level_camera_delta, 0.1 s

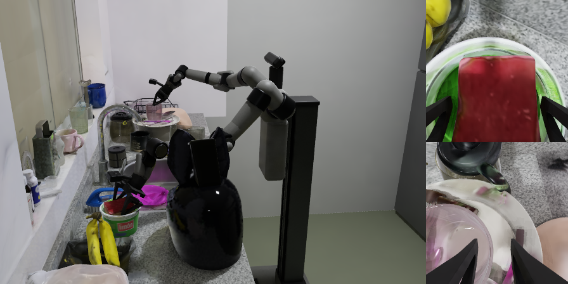R -333 618 2345, -66 75 0, 3 3 100, 33. L -332 729 1329, -57 78 -25, -51 -9 85, 89. Base. Camera 821, 0 34 94, 100 0 0

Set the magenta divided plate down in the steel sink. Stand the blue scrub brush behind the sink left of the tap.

R493508498500500500501 L496506500500500501501 B500500500
